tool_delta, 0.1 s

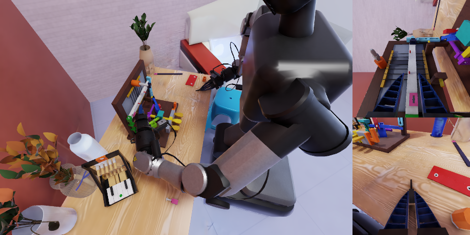R 191 788 793, -85 50 -18, -21 0 98, 12. L -183 590 455, -23 1 97, 0 100 -1, 34. Camera 796, -1 83 56, 100 1 0

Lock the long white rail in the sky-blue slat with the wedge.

R501500500500500500488 L500500500500500500500
